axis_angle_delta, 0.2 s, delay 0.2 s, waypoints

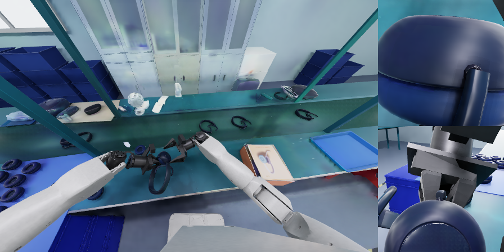R 421 179 231, -50 86 -1, 86 50 2, 89. L 389 232 192, 21 -70 -68, -86 -47 22, 13. Base. Camera 160 62 775, 65 1 -76, 0 -100 -1

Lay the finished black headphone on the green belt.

right position: 7.0 -6.0 0.0; rotation: -0.63 0.05 -0.77 12.9; gripper: 9.0
left position: 3.0 2.0 -2.0; rotation: 0.32 0.14 0.94 8.5; gripper: 0.0
base: 0.0 0.0 0.0
